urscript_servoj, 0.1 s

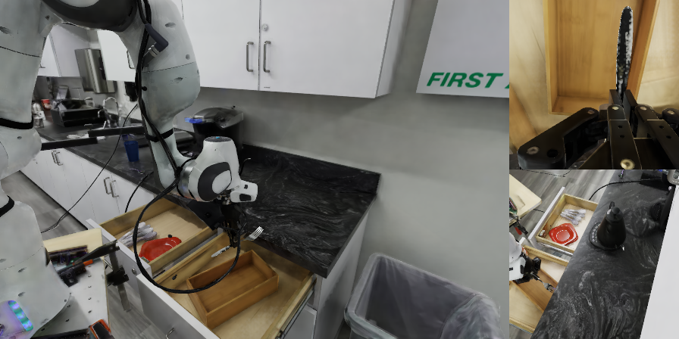R joints -22 26 15 -142 -38 174 22, 481 3 229, 13 1 -99, -11 99 0, 8. Camera 188 -568 729, 50 78 -37, 85 -53 2
servoj([-0.3795, 0.4550, 0.2613, -2.4736, -0.6657, 3.0333, 0.3894])
rq_move(231)

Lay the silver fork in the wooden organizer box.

servoj([-0.1465, 0.5688, -0.0508, -2.4957, -0.7818, 3.2447, 0.5416])
rq_move(255)
